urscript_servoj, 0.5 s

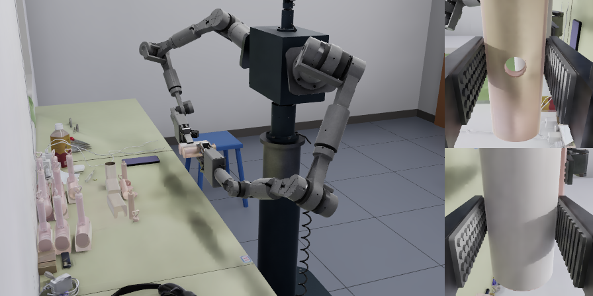R joints -56 50 -10 -104 -133 40 80, 308 -126 198, 6 99 -13, 6 12 99, 41. L joints 60 73 -14 -93 -21 -24 78, 298 -22 215, 1 -100 0, 0 0 -100, 35. Torso joints 147. Base. Camera 767 1599 846, -30 -89 -34, -95 32 0
servoj([-0.9784, 0.8720, -0.1759, -1.8084, -2.3277, 0.7001, 1.3925]) # right
rq_move(125) # right
servoj([1.0522, 1.2826, -0.2444, -1.6156, -0.3693, -0.4197, 1.3554]) # left
rq_move(144) # left
set_torso([0.147])
set_base([0.000, 0.000, 0.0000])

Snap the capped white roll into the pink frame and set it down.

servoj([-0.9563, 0.9094, -0.1973, -1.7346, -2.3934, 0.7918, 1.4370]) # right
rq_move(161) # right
rq_move(179) # left
set_base([0.000, 0.000, -0.0003])
